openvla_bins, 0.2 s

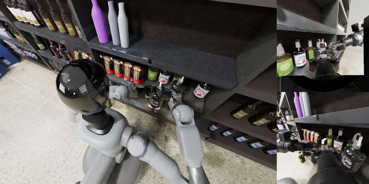R 159 -37 813, -30 -53 80, 95 -23 20, 36. L 165 -16 827, 96 -7 29, 23 78 -58, 37. Camera 1367, 0 -59 -80

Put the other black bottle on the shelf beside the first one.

130 123 121 128 127 129 0 130 123 121 127 128 128 0
